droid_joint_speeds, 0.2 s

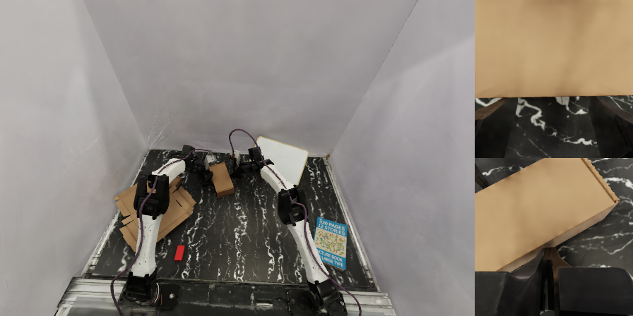R joints 22 158 140 -27 -49 -35, 549 38 49, 14 87 -47, 98 -18 -2, 2. L joints -6 139 110 -34 46 50, 525 147 41, 24 -75 -61, -94 -34 5, 79. Camera -104 6 887, 68 0 -73, 3 -100 3

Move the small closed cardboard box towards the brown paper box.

[0.00, 0.02, 0.03, -0.01, -0.02, 0.00, 0.98, -0.05, 0.04, 0.07, 0.04, -0.01, -0.09, 0.10]
